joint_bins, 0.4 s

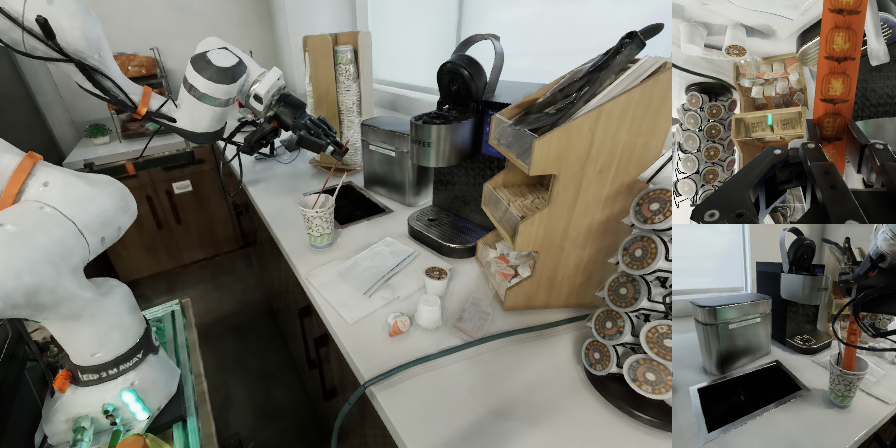R joints -38 -40 63 -146 -23 146 88, 494 115 251, 58 -54 -61, 70 71 3, 25. Camera 189 -540 487, 34 80 -49, 90 -44 -9

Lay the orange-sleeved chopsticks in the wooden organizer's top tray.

132 127 122 134 130 121 121 0
